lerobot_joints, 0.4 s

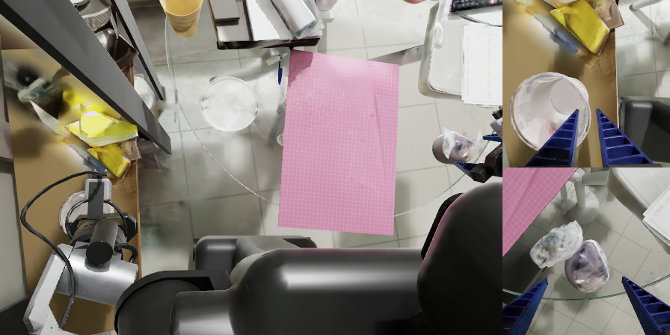R joints 18 -70 -7 -104 -80 61 -129, 265 -449 90, 27 22 -94, 63 -78 0, 102. L joints 52 45 4 -137 20 54 67, 108 396 43, 33 13 -94, 5 -99 -13, 25. Camera 139 194 880, 9 -13 -99, 1 -99 13
{"right_j1.pos": 17.6, "right_j2.pos": -70.2, "right_j3.pos": -7.4, "right_j4.pos": -103.7, "right_j5.pos": -80.2, "right_j6.pos": 60.8, "right_j7.pos": -129.0, "right_grip.pos": 99, "left_j1.pos": 52.5, "left_j2.pos": 45.3, "left_j3.pos": 3.5, "left_j4.pos": -136.8, "left_j5.pos": 20.4, "left_j6.pos": 54.1, "left_j7.pos": 67.2, "left_grip.pos": 25}

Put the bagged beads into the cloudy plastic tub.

{"right_j1.pos": 7.1, "right_j2.pos": -66.9, "right_j3.pos": 2.1, "right_j4.pos": -93.6, "right_j5.pos": -79.9, "right_j6.pos": 61.2, "right_j7.pos": -141.9, "right_grip.pos": 100, "left_j1.pos": 62.6, "left_j2.pos": 50.4, "left_j3.pos": 15.9, "left_j4.pos": -145.8, "left_j5.pos": 29.6, "left_j6.pos": 54.8, "left_j7.pos": 66.0, "left_grip.pos": 39}
